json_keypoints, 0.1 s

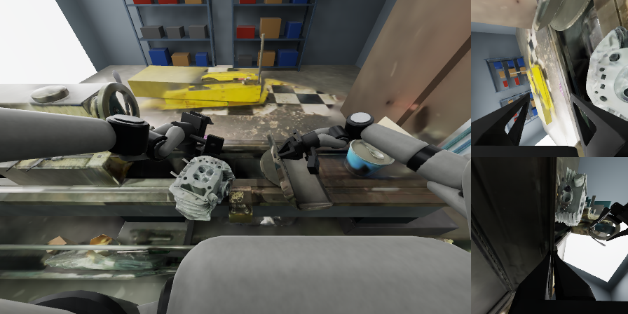R 451 -84 127, -3 85 -53, -3 53 85, 4. L 467 151 206, 71 -41 -57, -49 29 -82, 70. Base. Camera 64 59 518, 70 0 -72, 0 -100 0
{"right": {"points": [454.1, -185.1, 190.6, 451.1, -90.0, 116.5, 450.4, -77.4, 136.5]}, "left": {"points": [382.0, 201.1, 274.8, 444.8, 164.3, 169.4, 489.2, 138.6, 242.9]}, "base": [0.0, 0.0, 0.000]}

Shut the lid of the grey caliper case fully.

{"right": {"points": [459.7, -198.5, 183.5, 464.7, -94.5, 123.1, 465.0, -85.9, 141.1]}, "left": {"points": [382.0, 201.1, 274.8, 444.6, 164.5, 169.0, 489.4, 138.5, 243.2]}}
